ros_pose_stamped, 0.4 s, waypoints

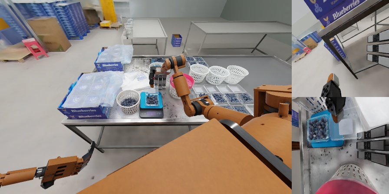R 632 -379 85, -57 52 -64, 8 81 58, 77, tips -132 -42 140, -180 -131 131, -157 -161 129, -131 -186 116. L 451 383 -80, 91 30 -27, 31 -95 0, 121, tips -132 38 143, -216 178 107, -192 209 104, -161 233 93. Base. Head -26 49. Camera 81 -24 676, 60 -29 -75, -43 -90 0
right_pose: {position: {x: 0.6320, y: -0.3793, z: 0.0854}, orientation: {x: 0.052, y: -0.905, z: -0.303, w: 0.295}}
right_gripper: {position: 0.0772}
right_thumb: {thumb_x: -0.1322, thumb_y: -0.0416, thumb_z: 0.1402}
right_index: {index_x: -0.1796, index_y: -0.1309, index_z: 0.1310}
right_middle: {middle_x: -0.1566, middle_y: -0.1607, middle_z: 0.1286}
right_ring: {ring_x: -0.1315, ring_y: -0.1861, ring_z: 0.1158}
left_pose: {position: {x: 0.4506, y: 0.3832, z: -0.0796}, orientation: {x: -0.788, y: -0.128, z: -0.595, w: 0.094}}
left_gripper: {position: 0.1210}
left_thumb: {thumb_x: -0.1315, thumb_y: 0.0378, thumb_z: 0.1431}
left_index: {index_x: -0.2162, index_y: 0.1777, index_z: 0.1067}
left_middle: {middle_x: -0.1919, middle_y: 0.2091, middle_z: 0.1040}
left_ring: {ring_x: -0.1613, ring_y: 0.2327, ring_z: 0.0934}
base: {forward: 0.0000, left: 0.0000, turn_left: 0.000}
head: {pan: -0.449, tilt: 0.850}

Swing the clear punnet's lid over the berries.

right_pose: {position: {x: 0.6216, y: -0.3775, z: 0.1208}, orientation: {x: 0.076, y: -0.902, z: -0.294, w: 0.308}}
right_gripper: {position: 0.0765}
right_thumb: {thumb_x: -0.1322, thumb_y: -0.0415, thumb_z: 0.1403}
right_index: {index_x: -0.1797, index_y: -0.1309, index_z: 0.1310}
right_middle: {middle_x: -0.1569, middle_y: -0.1609, middle_z: 0.1285}
right_ring: {ring_x: -0.1318, ring_y: -0.1863, ring_z: 0.1157}
left_pose: {position: {x: 0.4507, y: 0.3833, z: -0.0796}, orientation: {x: -0.788, y: -0.128, z: -0.595, w: 0.095}}
left_thumb: {thumb_x: -0.1315, thumb_y: 0.0375, thumb_z: 0.1433}
left_index: {index_x: -0.2157, index_y: 0.1774, index_z: 0.1072}
left_middle: {middle_x: -0.1913, middle_y: 0.2086, middle_z: 0.1046}
left_ring: {ring_x: -0.1612, ring_y: 0.2326, ring_z: 0.0935}
base: {forward: 0.0000, left: 0.0000, turn_left: -0.001}
head: {pan: -0.449, tilt: 0.847}
